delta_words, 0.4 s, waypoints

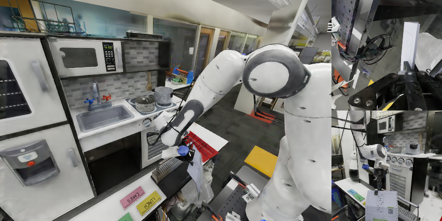R 184 620 519, 58 79 -18, -73 61 31, 2. Camera 907, 3 48 88, 100 -6 0

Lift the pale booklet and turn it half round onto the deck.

R right 14 up 28 away 6 cw 23 tipleft 3 close 2
